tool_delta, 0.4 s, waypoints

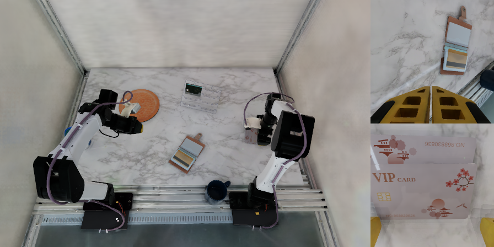R 378 937 491, 1 100 1, 14 -1 99, 91. L -181 791 430, 62 77 13, 76 -56 -33, 0. Camera 954, 1 86 51, 100 -1 0

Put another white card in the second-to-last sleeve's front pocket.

R501493506502500500501 L500500500501499500500
